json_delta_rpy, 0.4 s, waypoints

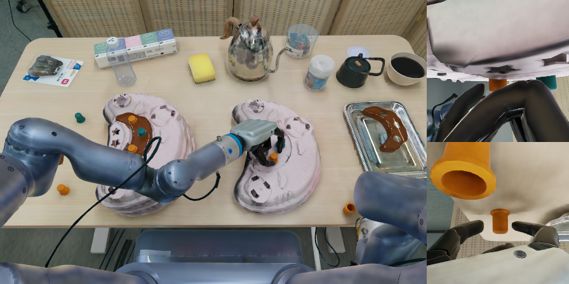R 240 -422 20, 0 -69 -72, 100 0 0, 36, tips 2 96 117, -10 125 142, -19 80 94, -33 81 77, -49 81 65. L 336 -141 81, -38 -71 -59, 86 -51 5, 30, tips 14 94 114, 36 120 138, 34 77 90, 45 78 69, 61 79 61. Camera 4 4 700, 52 1 -86, 1 -100 -1

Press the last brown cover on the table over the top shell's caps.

{"right": {"position": {"x": -0.4, "y": 10.5, "z": 41.6}, "rotation": {"roll": 15.4, "pitch": 0.1, "yaw": 0.1}, "grip": 0.44, "thumb": {"thumb_x": 0.1, "thumb_y": 0.4, "thumb_z": -0.7}, "index": {"index_x": 0.0, "index_y": -0.7, "index_z": -0.2}}, "left": {"position": {"x": 4.0, "y": 56.7, "z": 37.2}, "rotation": {"roll": 4.6, "pitch": -2.5, "yaw": 4.7}, "grip": 0.36, "thumb": {"thumb_x": -0.3, "thumb_y": 0.4, "thumb_z": -0.7}, "index": {"index_x": -0.1, "index_y": -0.8, "index_z": -0.3}, "ring": {"ring_x": 0.0, "ring_y": 0.0, "ring_z": -0.1}}}
